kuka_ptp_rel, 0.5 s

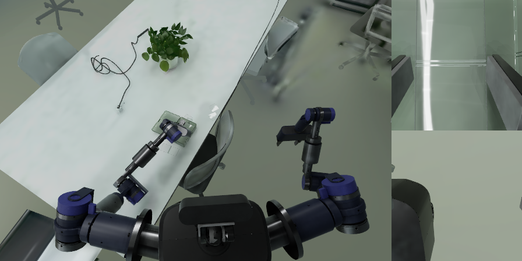R joints 119 -69 -68 -106 13 139 -3, 421 -470 117, 2 -1 -100, -1 -100 1, 90. L joints 51 94 -57 -75 -13 83 -17, 589 101 30, 36 -24 -90, -54 -84 1, 51. Camera -91 33 1286, 47 0 -88, -5 -100 -2

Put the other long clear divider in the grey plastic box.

L: PTP_REL {A1 -2.77, A2 -1.29, A3 0.93, A4 -3.26, A5 -3.65, A6 6.45, A7 1.41}
L: GRIP(69.2)
